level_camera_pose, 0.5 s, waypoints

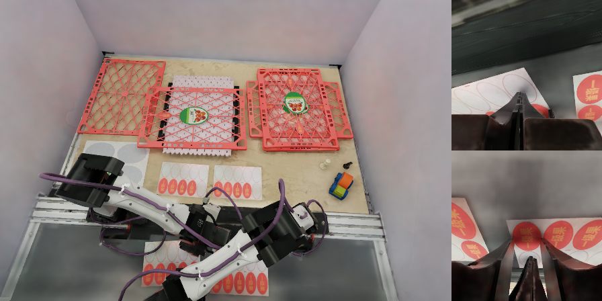R -78 846 12, 2 100 2, -100 2 -1, 32. L -81 847 77, -1 100 -1, 93 1 -37, 0. Camera 867, 2 89 46, 100 -2 0
R480712253502600502400502499032 L480712269499600499593501463000

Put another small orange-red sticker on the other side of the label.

R480701252503600501400503499022 L480715270499600499593501463000
